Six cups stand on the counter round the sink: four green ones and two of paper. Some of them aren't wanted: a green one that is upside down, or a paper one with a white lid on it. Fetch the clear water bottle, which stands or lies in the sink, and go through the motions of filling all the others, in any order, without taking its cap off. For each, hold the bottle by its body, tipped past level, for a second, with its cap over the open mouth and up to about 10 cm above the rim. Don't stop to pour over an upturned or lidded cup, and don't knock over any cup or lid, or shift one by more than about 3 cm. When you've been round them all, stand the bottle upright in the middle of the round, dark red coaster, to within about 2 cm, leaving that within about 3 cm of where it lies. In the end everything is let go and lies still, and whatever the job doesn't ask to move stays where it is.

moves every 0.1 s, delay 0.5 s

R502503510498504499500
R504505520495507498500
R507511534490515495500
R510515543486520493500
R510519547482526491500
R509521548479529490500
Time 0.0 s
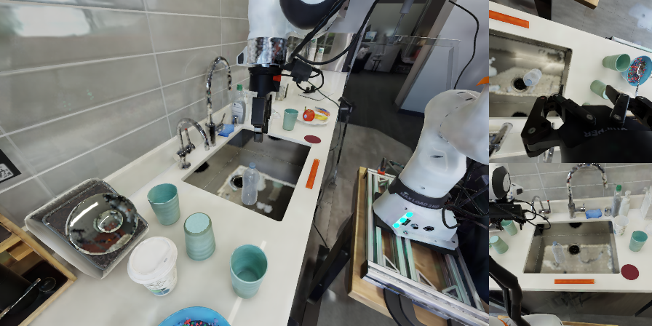C538 R516566357503597476475478406088e625462350

R506523544477532490500
R503524542477533489500
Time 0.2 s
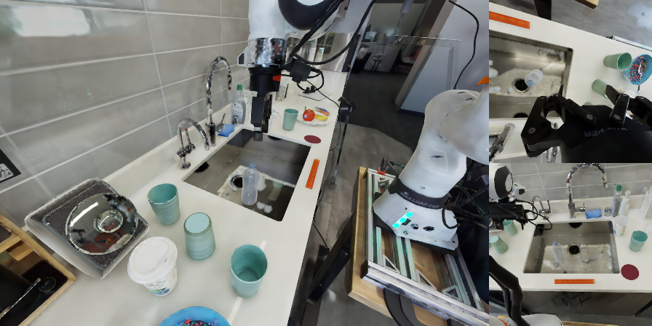C538 R517567360503597475471477407088e625462351

R501525538476534488500
R500525535476534488500
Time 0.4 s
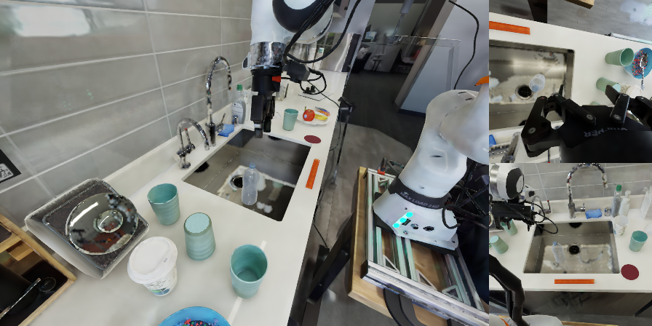C538 R520571369503594466457471414088e622462354

R499526533476534488500
R499527533476534488500
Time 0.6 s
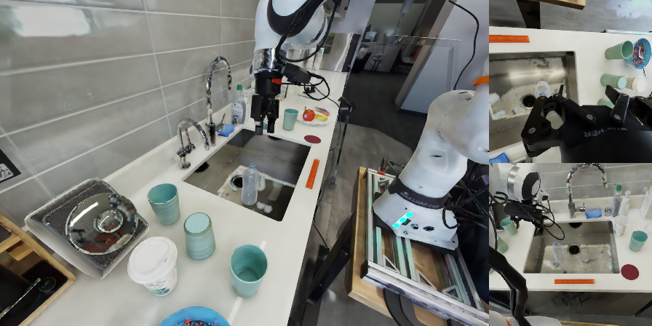C538 R521573374502591459447466422088e620463356

R499529531476535488500
R498530531476535488500
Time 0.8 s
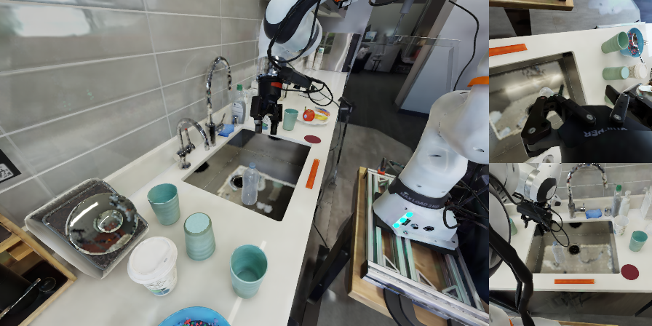C538 R523577381498586449433461437088e616464360

R498532529476535488500
R498534529475534488500
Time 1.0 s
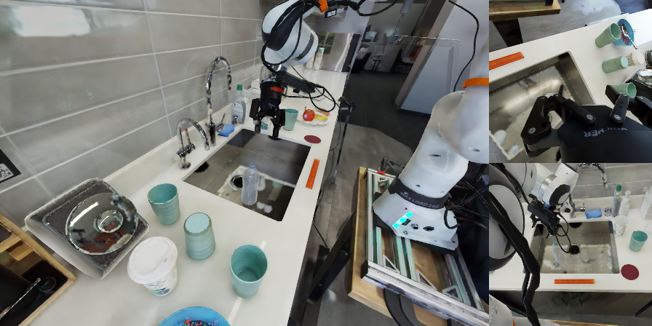C538 R524582386493580440421459454088e611466365

R497538527475534488500
R497541527475534488500
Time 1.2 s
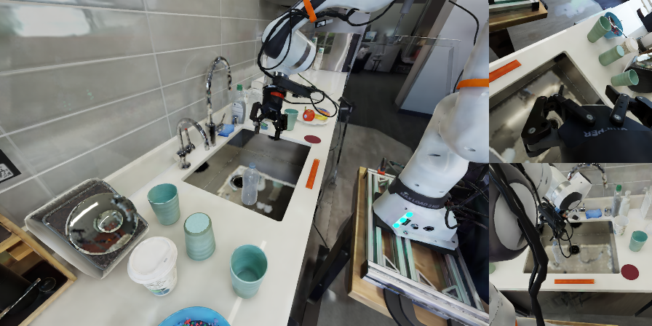C538 R525586391486573433413459473088e608469370

R496547525476534489500
R496551524476533489500
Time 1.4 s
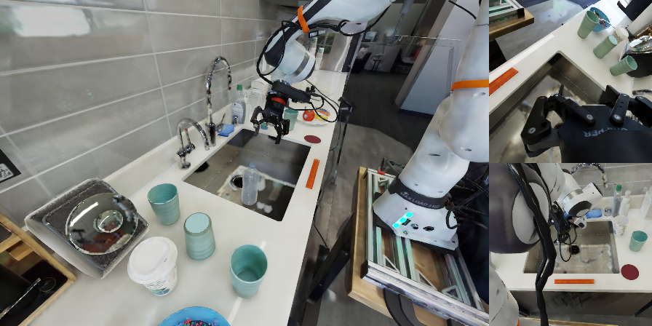C538 R526592396478566428408462494088e604471375

R495555521478530490500
R494559518479527491500
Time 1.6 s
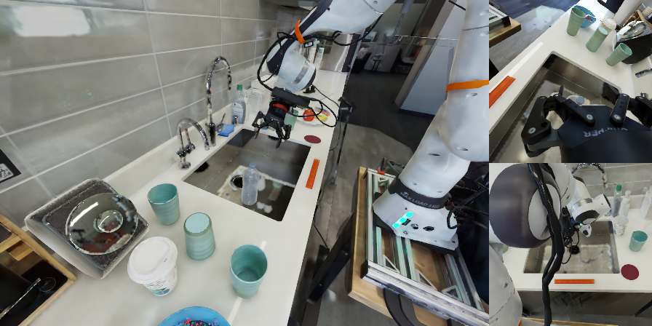C538 R527599401466558426407470519088e600476381

R492557513485519494500
R490555509490512496500
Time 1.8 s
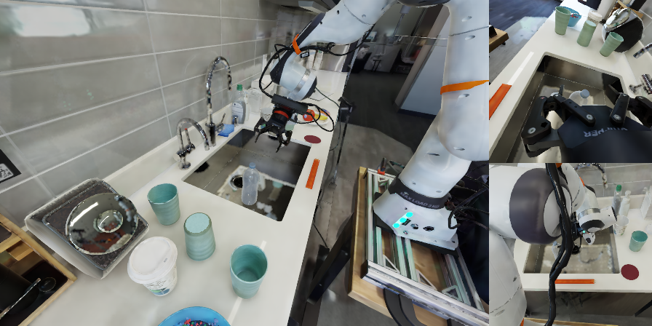C538 R527604404459553426409476534088e598479385

R489544506494506498500
R488535505497503500500
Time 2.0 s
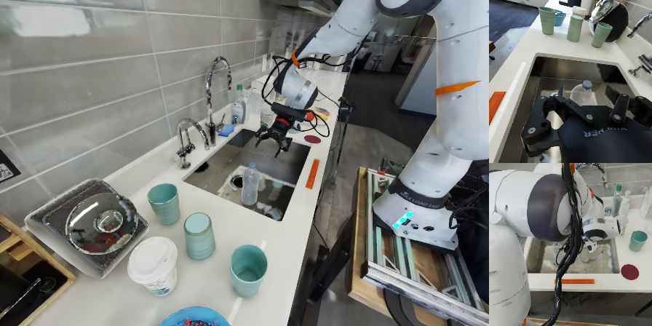C538 R527612407449548428415485551088e595484390

R489521505
R491510506
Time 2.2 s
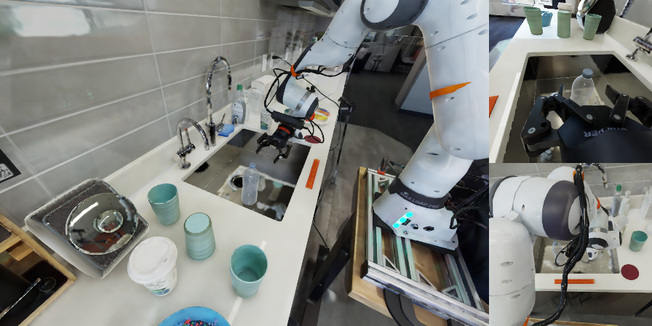C538 R528621409442544431422494562088e593490395

R493503506
R494499506
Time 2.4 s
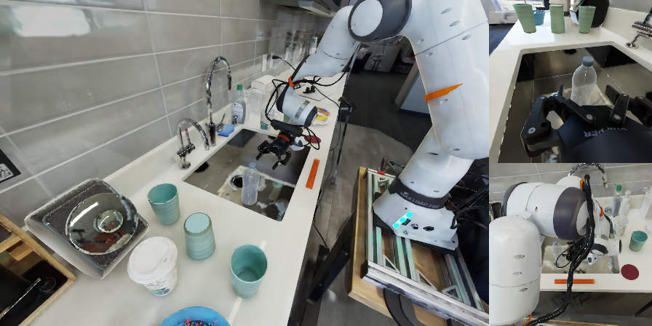C538 R528629409439542433425499567088e590496399

R496498504
R498500501
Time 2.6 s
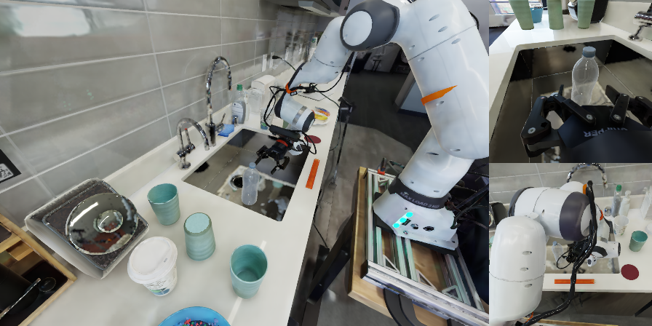C538 R527635409439542432426501567088e588500401

hold
R500501498
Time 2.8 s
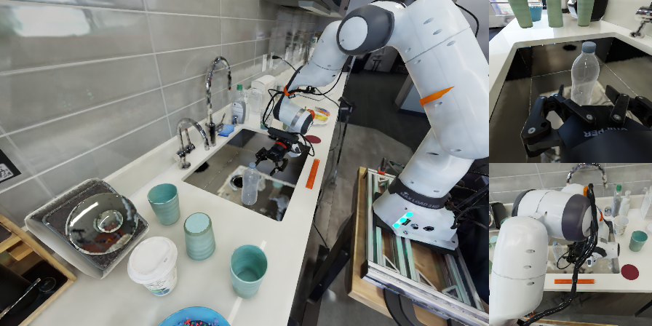C538 R526637409439542432426501567088e587502402

R500501498
hold
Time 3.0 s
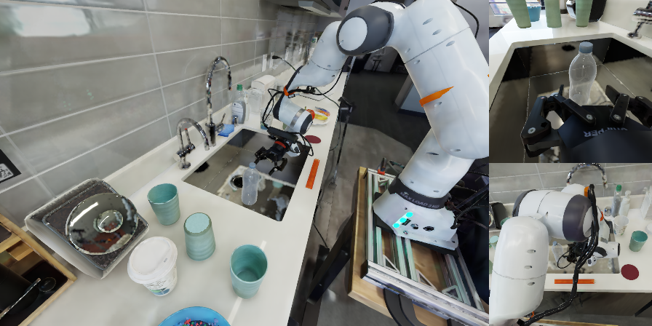C538 R525636410438541433426500568088e587503402

hold
hold
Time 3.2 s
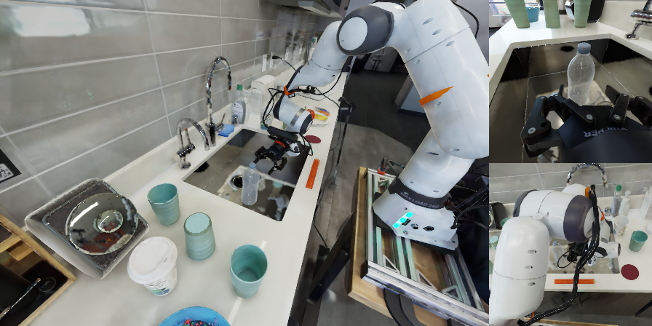C538 R525636411438541433427500568088e588503402

hold
R494506493
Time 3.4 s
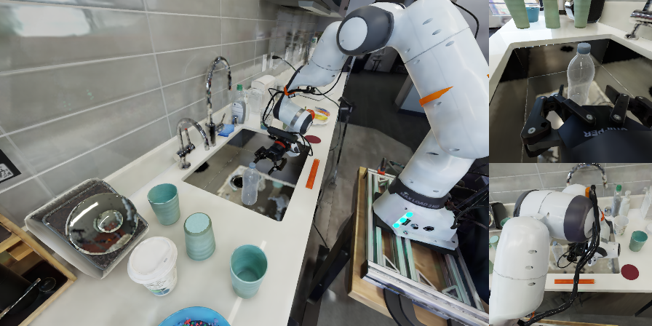C538 R525636411438540433427500568088e588503402

R488511487499501499500
R478519476
R470524467
R469525465
R470524467
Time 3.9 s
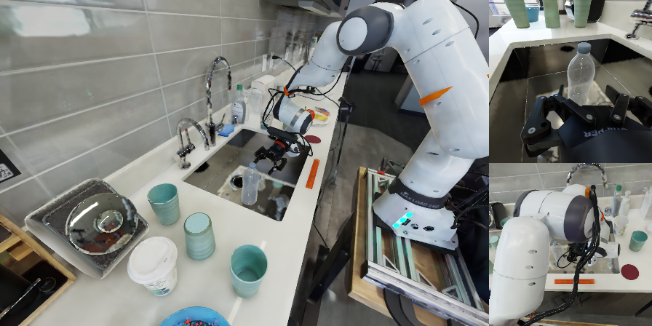C538 R524636411437541433427500568088e587503402

R476519477
R482514486
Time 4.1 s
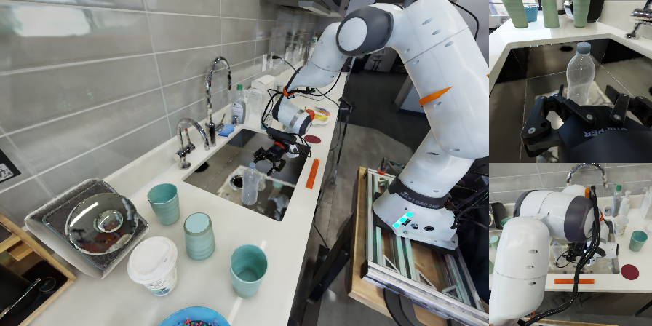C538 R523637409437540434428500569088e587504402

R489508496
R494504501
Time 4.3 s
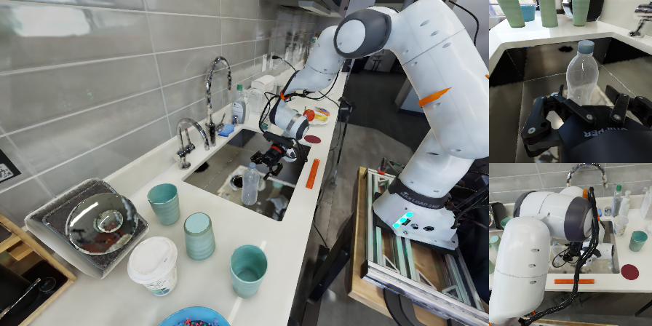C538 R519641404436540434428501570088e585505402

R497502504
R498501503
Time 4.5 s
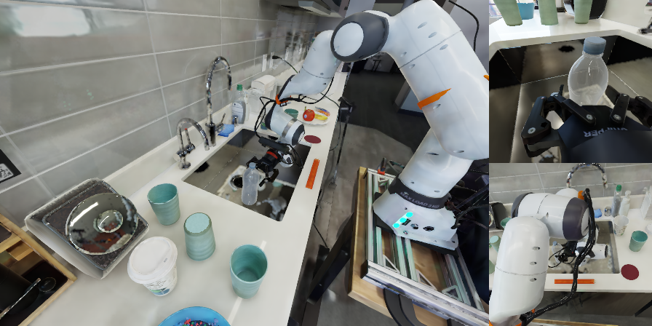C538 R514644398437540433428501569088e582507400

R498501503501500500460
R498501503501500500460
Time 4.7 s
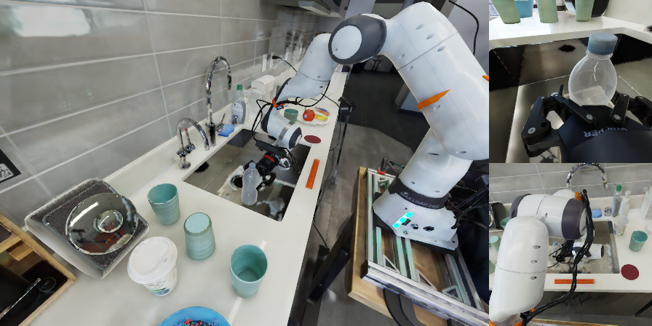C538 R512646395437540433427501569088e580509399

R498501502501499500460
R499501501500499500460
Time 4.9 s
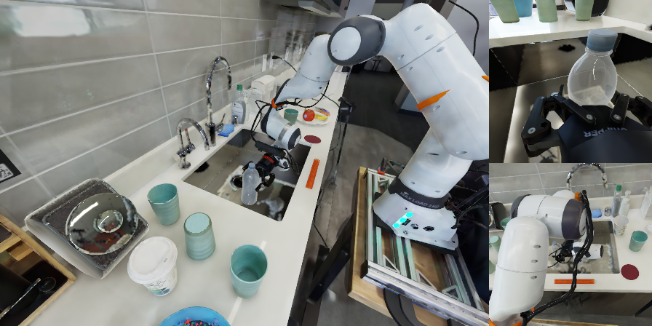C538 R511646395437540433428501569088e580509399

R500501500500499500460
R501501499500499500460
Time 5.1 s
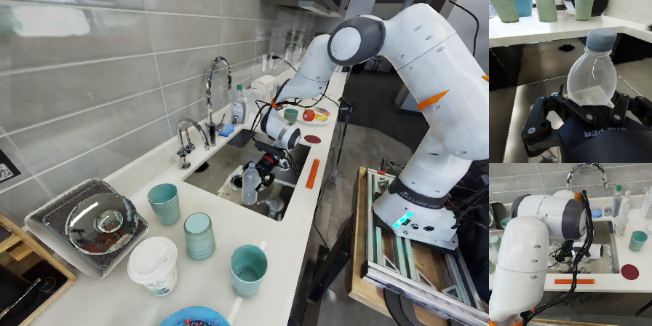C538 R511646395437540433428501569087e580510399

R501501499500499499460
hold
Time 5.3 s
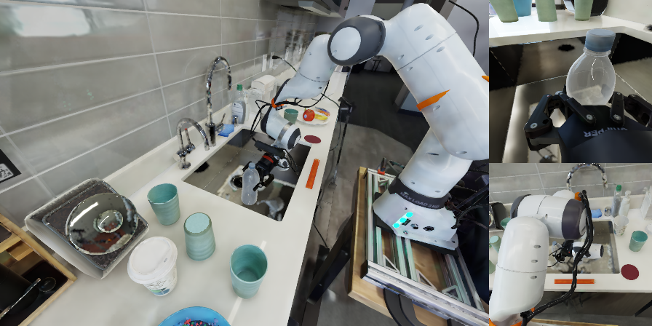C538 R511646396437541434428501569070e580510399

hold
hold
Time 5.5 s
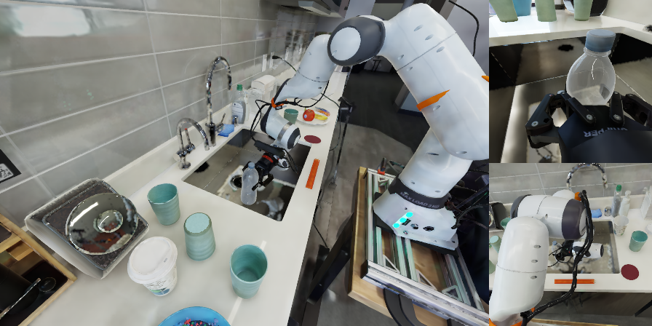C538 R510646396437541434428501569069e580510399

R502501499
R502492499
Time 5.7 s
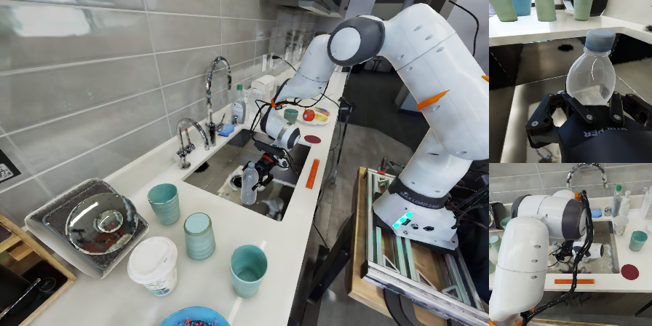C538 R510646396437541434428500569069e580510399

R502483499
R502464498
R502446496
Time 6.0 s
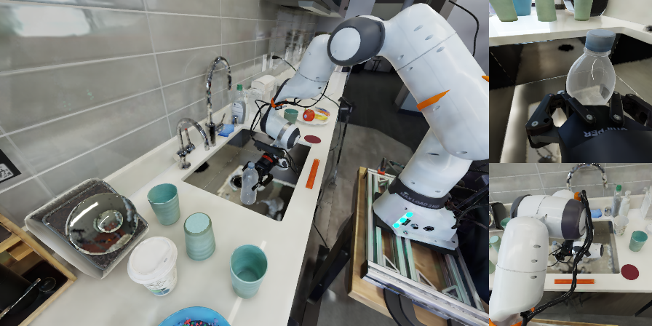C538 R510646396437541434427500569069e580510399

R504423490
R507405484
R511397474497500497490
R514395466496501495490
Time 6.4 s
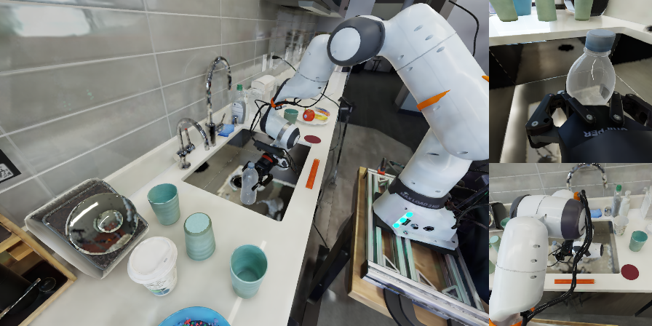C538 R510646396437541434427500569069e580509399

R518400455493501491490
R520406447490502488490
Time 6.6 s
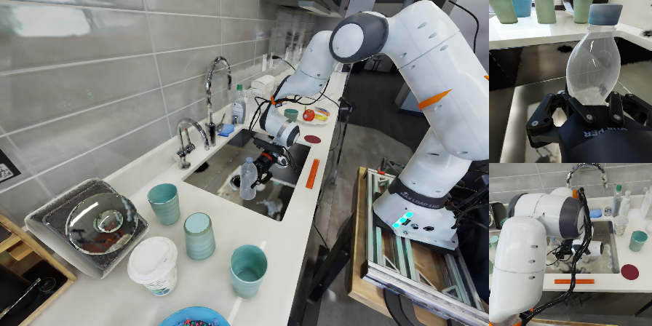C538 R509642397437541434427499569068e580506397

R522416439488502484490
R522425434488503482490
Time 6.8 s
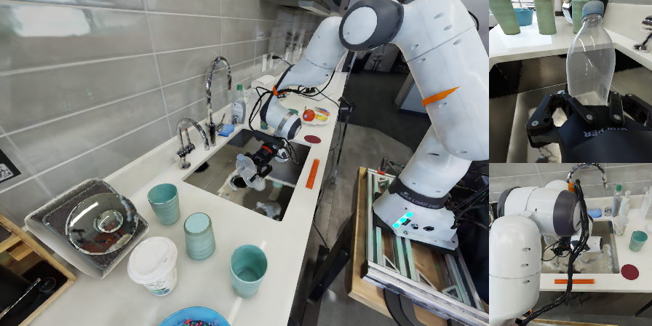C538 R507628395437541434427499569068e585496393

R522436429487503480490
R522444426487503479490
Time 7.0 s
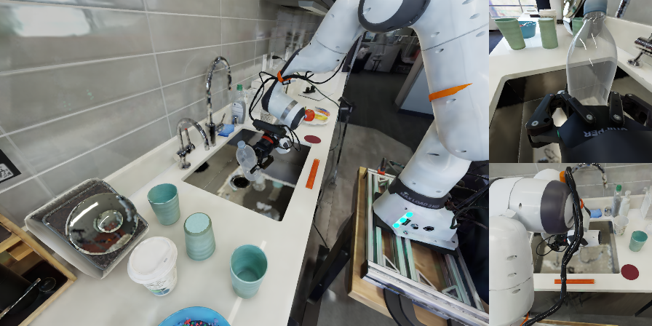C538 R507618393438540433427501569068e588488388

R523456428487503479490
R522464431488504479490
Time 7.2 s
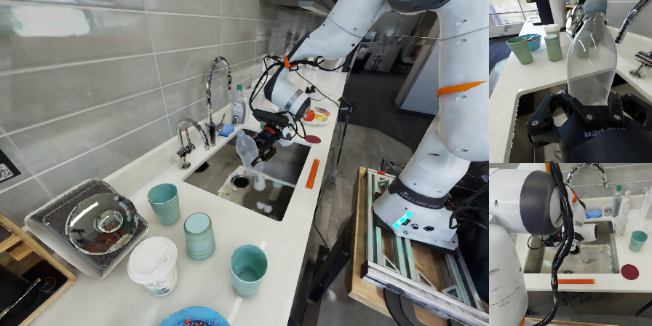C538 R507605386439540431428508569066e594480381

R521474443490504482490
R518480453491504485490
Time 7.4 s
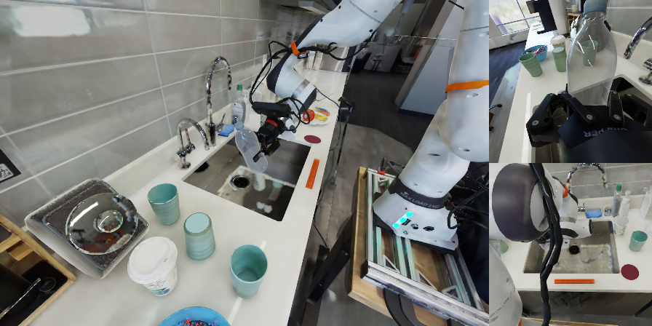C538 R508595377442540429430519568066e600473374

R514486472494504490490
R510490486497504494490
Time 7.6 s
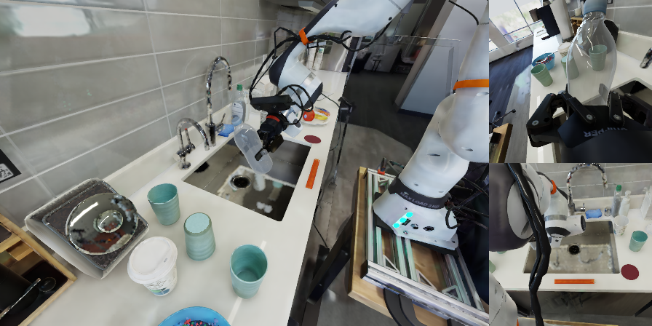C538 R509587366445540426432531567066e606469368

R507493496499504496490
R505494499499504498490
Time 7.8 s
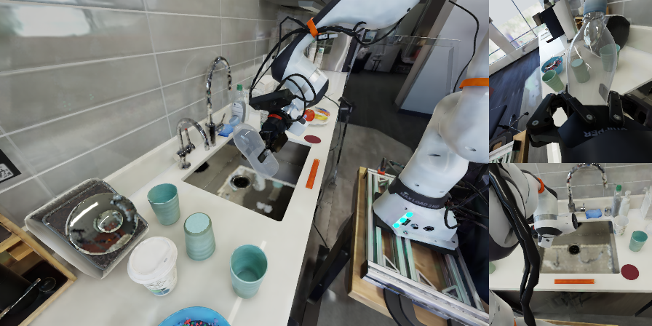C538 R511583356449540424436541565066e611466363

R505494499500504498490
R505494498500503499490
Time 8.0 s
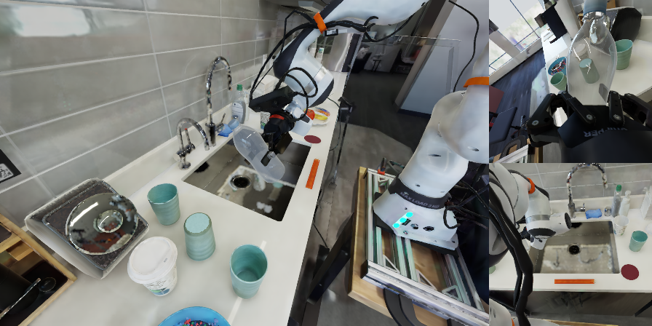C538 R513581349452540422439548563066e614465360

R505493498
R504494498
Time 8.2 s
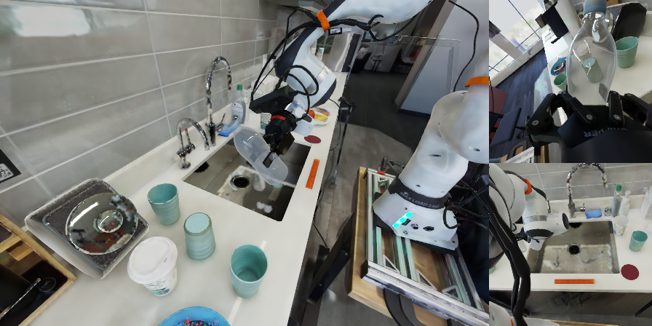C538 R513580347453540422440551562066e615464359

R503496500
R501498501
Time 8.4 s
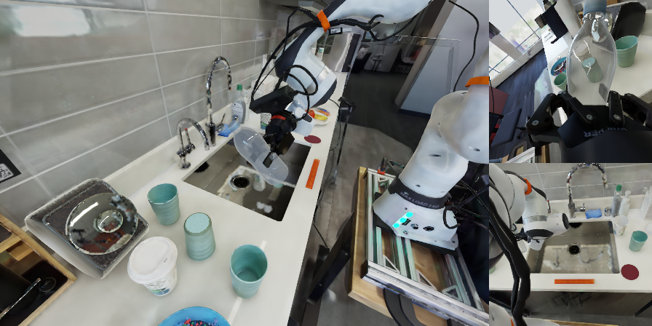C538 R513580347452540422441552562066e615464359

hold
R499502501
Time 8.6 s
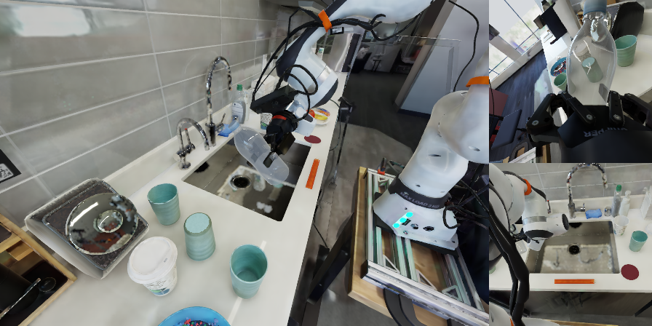C538 R514580347452540422442552563066e616464359

R498502500
R498502500
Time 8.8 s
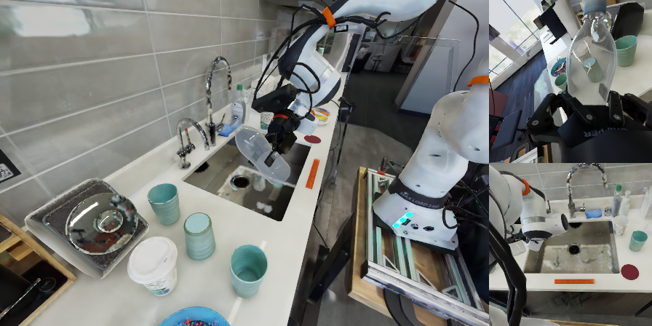C538 R515579346451541423443552564066e618463358

R498502500
R498502500
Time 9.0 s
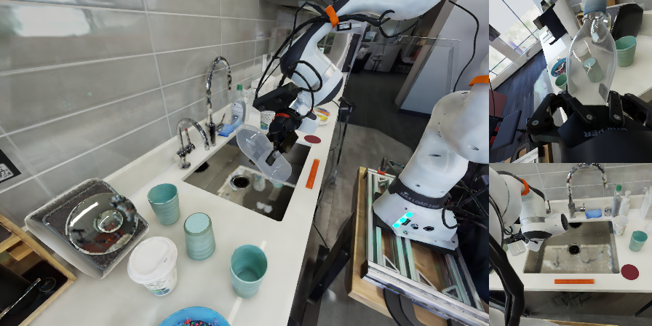C538 R515578347451541423443552564066e619463357

R498502500
R498502500
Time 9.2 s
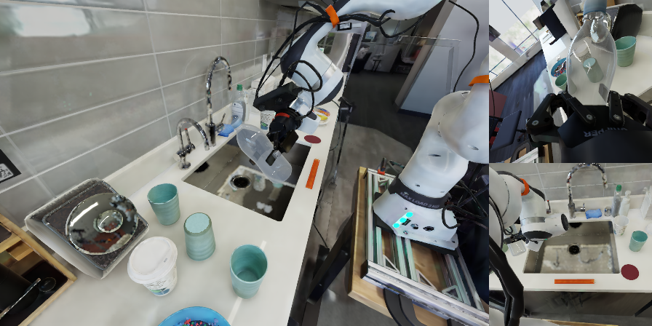C538 R515578347451541423443552564066e619463357

R498502500
R498501500
R498500501
R498500501
R498499500
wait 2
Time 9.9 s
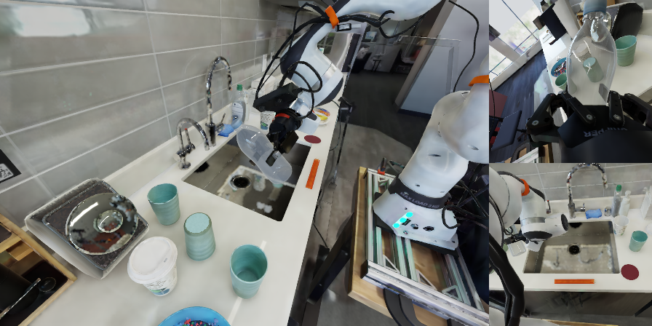C538 R515579346451541423444552564066e618463357

hold
hold
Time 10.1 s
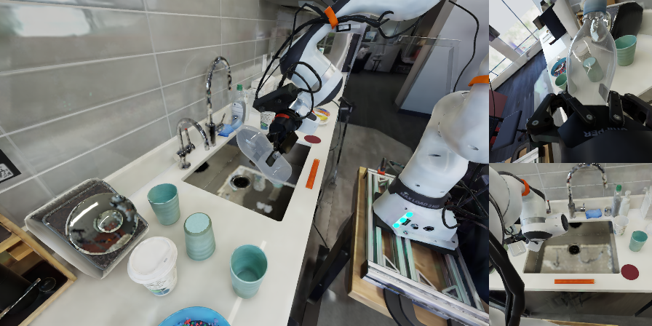C538 R515579347451541423444552564066e618463357

hold
R502500496499499495490
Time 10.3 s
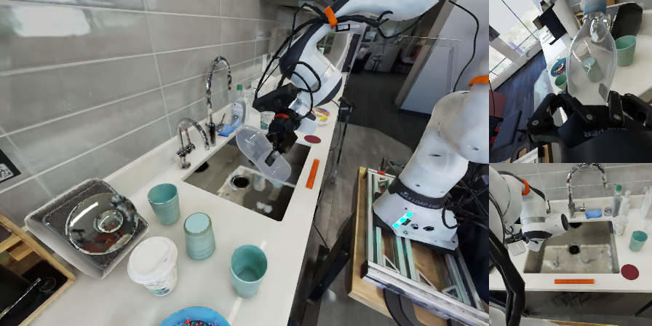C538 R515579347451541423444552564066e618463357

R504499493497498491490
R509498483495496483490
R514496474494493476490
R520494461493491470490
R524492452492491467490
R528491445492490464490
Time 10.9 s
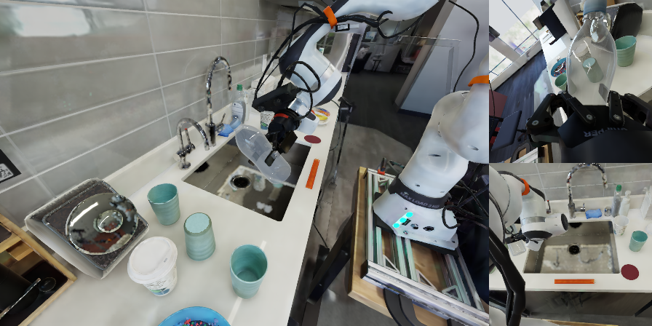C538 R515579346451541423444553564066e618463357

R531490442492490463490
R533491439492490464490
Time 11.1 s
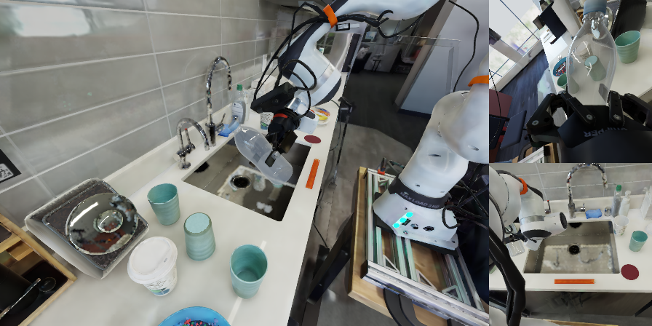C538 R515579344455542421447558562066e618463357

R534493436491489465490
R534500437491489464490
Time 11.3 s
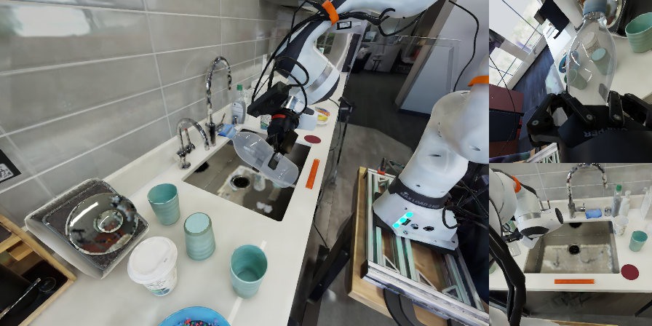C538 R518578338464544418453568557066e617463356

R533506439491488462490
R527512450492489462490
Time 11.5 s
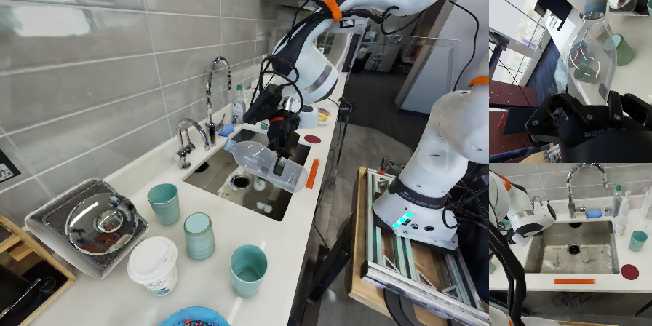C538 R521577329476545414463578551066e617463355

R522515460494490462490
R515515473495492467490
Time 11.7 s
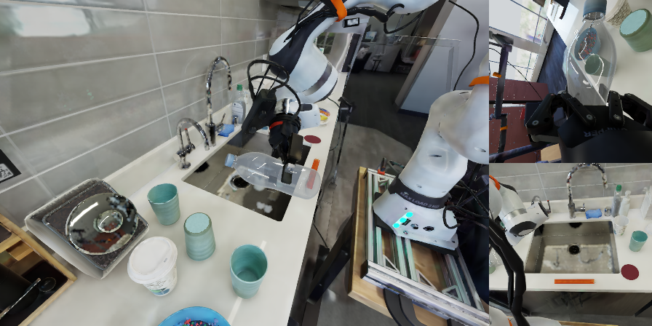C538 R525575319488543411475586545066e616463354

R511513482496493472490
R506509492498495481490
